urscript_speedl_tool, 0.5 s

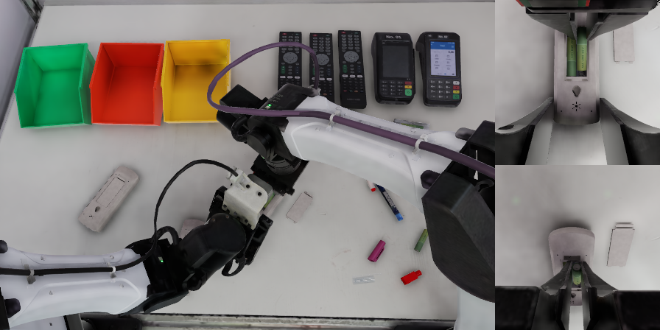R 28 663 265, 14 97 21, 81 1 -59, 9. L -24 683 203, 49 56 67, 81 1 -59, 49. Camera 703, -3 91 42, 100 4 0

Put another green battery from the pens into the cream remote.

speedl(in_tool([0.001, -0.001, -0.001, 0.01, 0.01, 0.00]), a=5) # right
rq_move(176) # right
speedl(in_tool([0.000, 0.000, 0.000, 0.00, 0.00, 0.00]), a=5) # left
rq_move(168) # left
